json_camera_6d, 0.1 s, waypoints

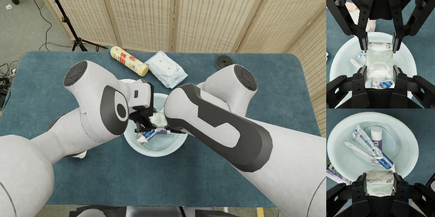R 20 38 702, -48 32 82, -1 93 -37, 45. L -35 36 699, 46 34 82, -1 93 -38, 44. Camera 860, 1 -38 -93
{"right": {"position": [0.020, 0.038, 0.702], "rotation": [0.879, 0.187, 0.439, -0.013, 0.929, -0.370], "gripper": 0.045}, "left": {"position": [-0.035, 0.036, 0.699], "rotation": [0.888, -0.165, -0.430, -0.010, 0.926, -0.376], "gripper": 0.044}}

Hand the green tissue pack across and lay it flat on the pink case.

{"right": {"position": [0.018, 0.039, 0.701], "rotation": [0.881, 0.187, 0.434, -0.009, 0.925, -0.381], "gripper": 0.005}, "left": {"position": [-0.037, 0.031, 0.687], "rotation": [0.887, -0.166, -0.432, -0.011, 0.925, -0.379], "gripper": 0.075}}
